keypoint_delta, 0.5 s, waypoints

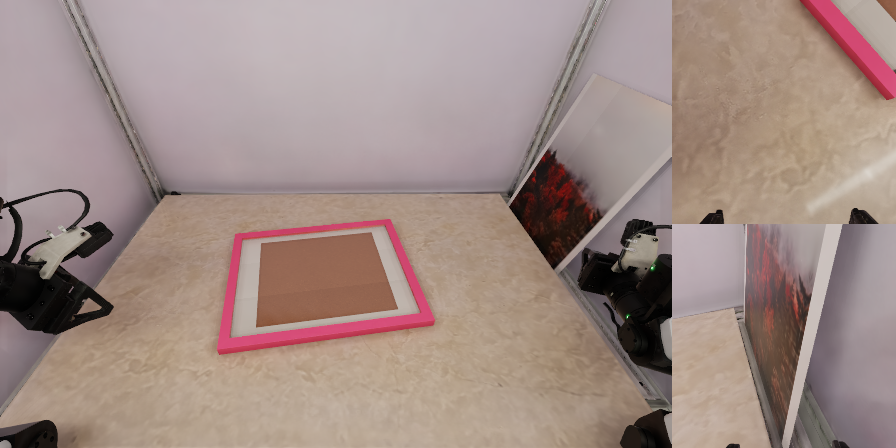R 529 454 436, 29 19 94, 95 3 -30, 38. L -380 396 290, 24 86 44, 87 1 -50, 54. Camera 579, 0 64 77, 100 0 0

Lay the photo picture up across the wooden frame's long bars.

R551497531499467503490477508 L500500500500500500500500500
